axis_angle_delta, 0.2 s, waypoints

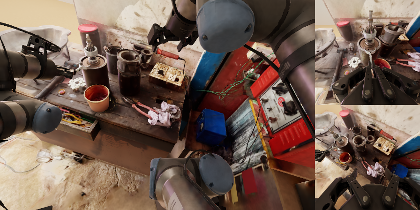R 376 -225 412, 47 2 -88, 0 -100 -2, 87. L 522 122 232, 63 -45 -64, -58 -81 0, 6. Camera -49 -31 666, 58 -29 -76, -28 -95 14

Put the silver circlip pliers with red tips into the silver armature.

left position: 0.0 -0.1 -0.3; gripper: 0.0
